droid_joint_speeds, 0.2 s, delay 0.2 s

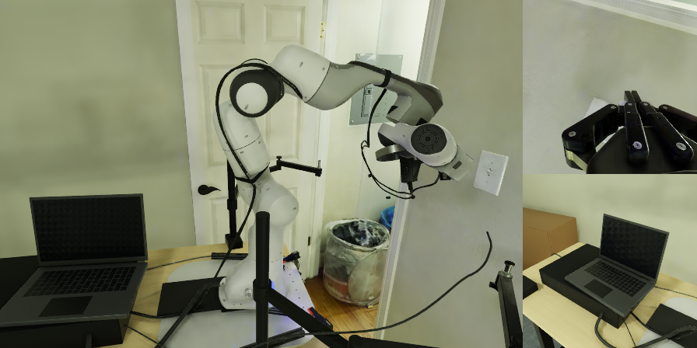R joints 16 -23 -29 -139 75 139 -34, -21 -569 341, 58 -72 -39, 47 -10 88, 0. Camera -817 159 643, 92 -16 -35, -17 -98 0

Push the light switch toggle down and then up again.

[0.07, 0.15, 0.00, 0.03, 1.22, 0.11, -0.61, 1.00]
